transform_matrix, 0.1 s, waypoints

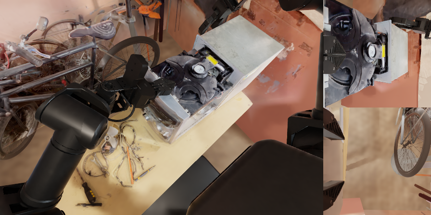R 553 -529 270, 30 7 -95, -2 -100 -8, 80. L 393 -164 335, -2 -84 -54, -100 3 -2, 0. Camera 172 54 816, 33 -26 -91, -62 -78 0
right matrix: 0.953 -0.023 0.301 0.553 -0.045 -0.997 0.067 -0.529 0.298 -0.078 -0.951 0.270; gripper: 0.080
left matrix: -0.037 -0.999 -0.016 0.393 -0.540 0.033 -0.841 -0.164 0.841 -0.022 -0.541 0.335; gripper: 0.000

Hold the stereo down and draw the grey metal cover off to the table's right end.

right matrix: 0.953 -0.030 0.303 0.550 -0.051 -0.997 0.061 -0.530 0.300 -0.074 -0.951 0.272
left matrix: -0.022 -1.000 -0.016 0.397 -0.567 0.025 -0.824 -0.155 0.824 -0.009 -0.567 0.318
